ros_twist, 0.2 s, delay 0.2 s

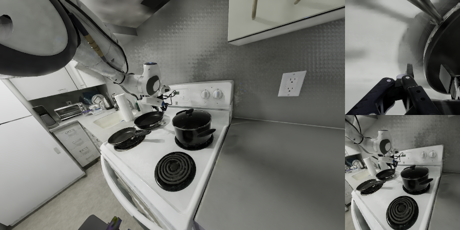R 735 109 134, 29 24 -93, -2 97 25, 41. Camera 160 -277 401, 81 42 -41, 36 -91 -21

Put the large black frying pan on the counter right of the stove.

twist: {linear: {x: -0.004, y: 0.007, z: -0.005}, angular: {x: 0.02, y: 0.03, z: 0.03}}
gripper: {position: 0.041}
